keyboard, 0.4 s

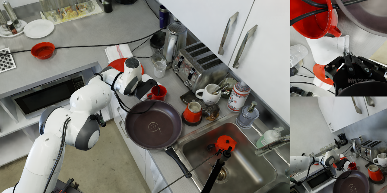R -59 1086 864, 2 97 23, -69 17 -71, 9. Camera 1111, 0 79 61, 100 0 0

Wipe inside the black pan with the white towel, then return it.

> x9
